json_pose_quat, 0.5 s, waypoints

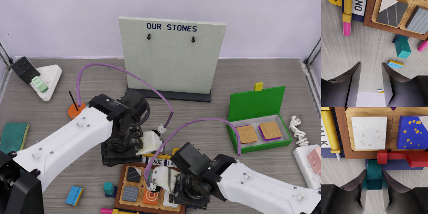R 213 -93 36, 6 28 -96, 99 -14 2, 22. L 312 130 97, 3 -3 -100, -99 -10 -3, 33. Camera -11 2 861, 54 -1 -84, -1 -100 1
{"right": {"position": [0.213, -0.093, 0.036], "rotation": [0.088, -0.746, -0.650, -0.114], "gripper": 0.022}, "left": {"position": [0.312, 0.130, 0.097], "rotation": [0.000, -0.743, 0.669, -0.022], "gripper": 0.033}}

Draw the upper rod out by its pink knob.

{"right": {"gripper": 0.000}, "left": {"position": [0.365, 0.109, 0.069], "rotation": [-0.044, -0.663, 0.746, -0.047], "gripper": 0.032}}
